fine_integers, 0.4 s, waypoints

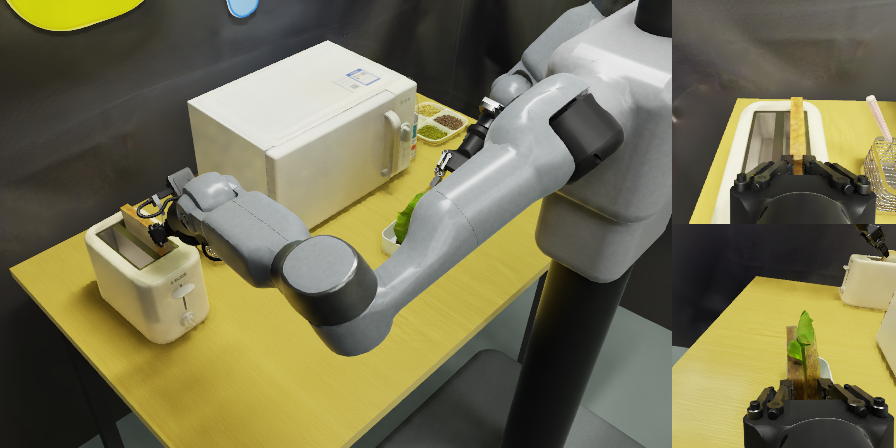R 370 -53 100, -4 88 -48, 98 12 14, 29. L 616 483 177, 77 3 -64, 4 -100 0, 12. Camera -313 924 1018, 54 -54 -64, -70 -71 0
36997,-5301,9967,-14131,-17382,-9901,2852,61589,48267,17697,-28294,-523,-13291,1173

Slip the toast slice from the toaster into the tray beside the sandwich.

37030,-5255,9937,-14185,-17433,-9879,0,61605,48253,17671,-28289,-554,-13307,0
